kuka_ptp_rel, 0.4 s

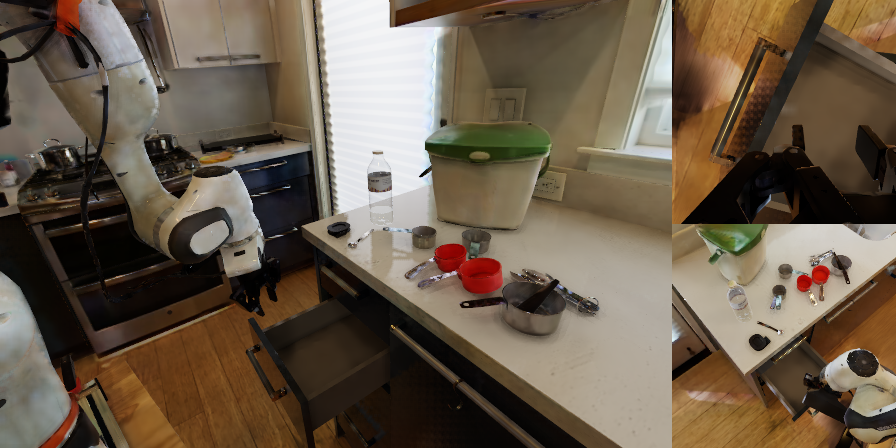R joints 11 6 6 -161 12 179 83, 405 106 -84, 17 8 -98, 97 18 19, 44. Camera 85 -458 386, 65 64 -41, 67 -73 -8

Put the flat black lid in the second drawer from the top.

PTP_REL {A1 -3.60, A2 -2.96, A3 -2.72, A4 14.66, A5 -3.02, A6 -20.85, A7 -23.44}
GRIP(64.1)
